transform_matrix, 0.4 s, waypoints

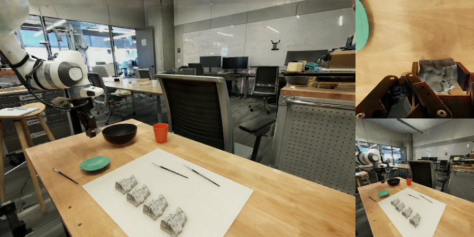R 518 321 85, 6 0 -100, 5 100 0, 49. Camera 240 -468 387, 70 64 -31, 67 -74 -2
matrix: -0.997 0.045 0.059 0.518 0.045 0.999 -0.003 0.321 -0.059 -0.001 -0.998 0.085; gripper: 0.049

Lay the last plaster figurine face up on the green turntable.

matrix: -0.881 -0.465 0.085 0.508 -0.471 0.879 -0.071 0.272 -0.042 -0.102 -0.994 0.089; gripper: 0.009
